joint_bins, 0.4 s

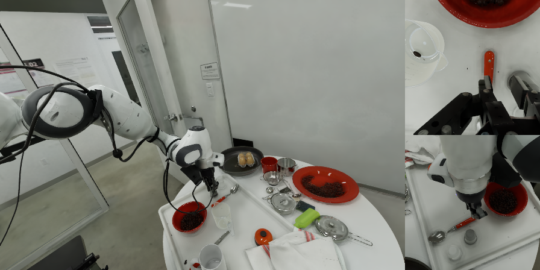R joints 12 60 -10 -85 19 144 3, 694 41 102, 1 4 -100, 21 98 4, 30. Camera 305 -461 666, 59 71 -39, 69 -69 -21

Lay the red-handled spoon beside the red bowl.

126 128 131 128 122 129 132 90
